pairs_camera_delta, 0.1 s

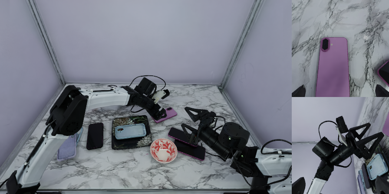R 162 85 616, -58 -51 64, 0 78 62, 94. L 73 69 814, 61 34 72, 49 56 -67, 94. Camera 652, 2 -77 -64

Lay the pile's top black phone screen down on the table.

R: position x=+0 y=+0 z=+0 grip=+1 | L: position x=-2 y=-24 z=-22 rotation rx=+2.0 ry=+1.9 rz=-2.2 grip=+1
